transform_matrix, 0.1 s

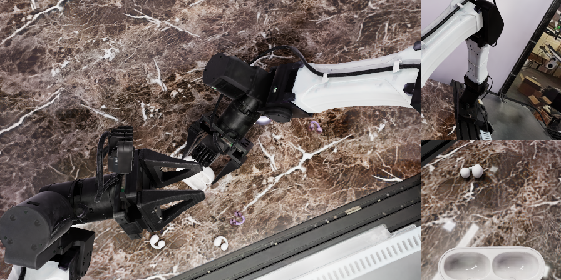R 212 74 34, -42 79 -44, 88 47 2, 68. L 169 95 269, -22 -97 12, -83 25 49, 40. Camera 124 88 753, 17 -7 -98, -38 -93 0
right matrix: -0.223 0.880 -0.420 0.212 0.380 0.475 0.794 0.074 0.898 0.018 -0.441 0.034; gripper: 0.068
left matrix: 0.509 -0.832 -0.218 0.169 -0.004 0.251 -0.968 0.095 0.861 0.494 0.125 0.269; gripper: 0.040

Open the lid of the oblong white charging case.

right matrix: -0.211 0.854 -0.475 0.197 0.338 0.520 0.785 0.078 0.917 0.005 -0.398 0.027; gripper: 0.064
left matrix: 0.509 -0.833 -0.218 0.169 -0.004 0.251 -0.968 0.095 0.861 0.494 0.125 0.269; gripper: 0.041
